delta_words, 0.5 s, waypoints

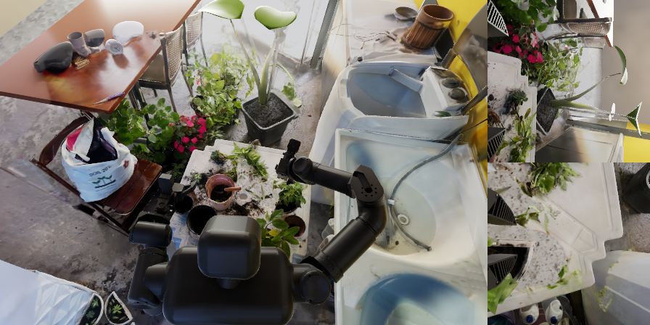R 232 1089 677, 17 92 35, 92 -2 -39, 33. L -236 998 628, 17 29 94, 98 0 -17, 94. Camera 1257, 2 82 57, 100 -3 0

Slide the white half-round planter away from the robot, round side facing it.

R right 12 down 18 away 1 tipaway 1 cw 4 tipleft 1 open 1
